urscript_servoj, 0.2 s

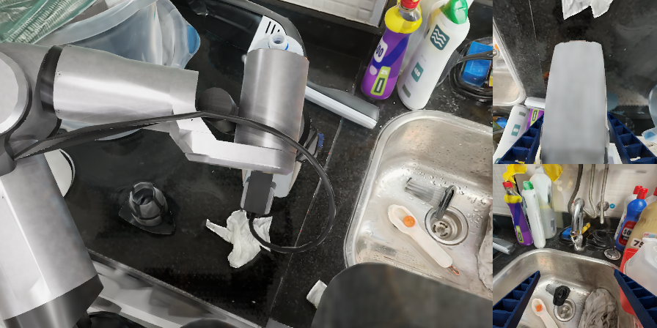R joints -8 -15 -41 -136 123 -77 64, 436 -312 161, 92 26 -28, 28 -96 3, 101. L joints -114 72 -85 -122 -92 -77 5, 407 153 156, 40 4 -91, -10 100 0, 76. Camera 31 70 813, 43 16 -89, 34 -94 0
servoj([-0.1482, -0.2598, -0.7231, -2.3800, 2.1483, -1.3422, 1.1202]) # right
rq_move(0) # right
servoj([-1.9933, 1.2576, -1.4845, -2.1372, -1.5975, -1.3410, 0.0899]) # left
rq_move(63) # left

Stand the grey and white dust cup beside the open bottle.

servoj([-1.9973, 1.2690, -1.4863, -2.1482, -1.5952, -1.3400, 0.0885]) # left
rq_move(167) # left
